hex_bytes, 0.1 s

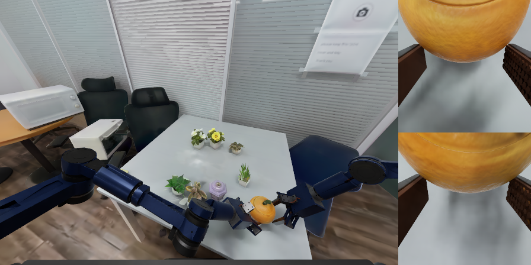R 302 574 272, -41 90 11, 24 -1 97, 63. L 212 576 265, 64 72 28, 39 1 -92, 65. Base. Camera 668, 0 55 83, 100 0 0

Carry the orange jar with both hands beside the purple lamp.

84D7CC8F48157F67FC3687087C580B8008008002F4800800800
